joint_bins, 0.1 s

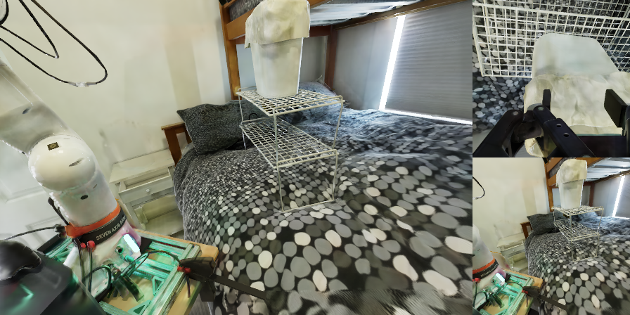R joints -26 -17 -4 -89 -5 102 22, 456 -292 662, 38 -29 -88, 77 63 13, 60. Camera -233 -559 484, 82 37 -44, 35 -93 -14

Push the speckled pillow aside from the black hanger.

130 122 131 112 130 137 131 71
